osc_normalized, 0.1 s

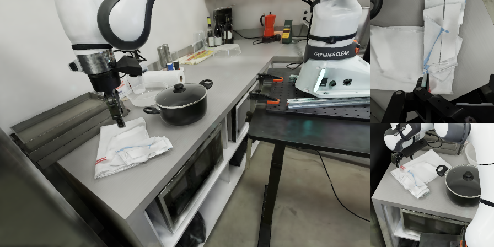R 552 400 184, 5 0 -100, -73 69 -4, 84. Camera 112 721 459, 45 -70 -55, -88 -43 -17

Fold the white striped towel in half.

[0.002, -0.001, -0.007, 0.000, 0.000, 0.000, -1.00]
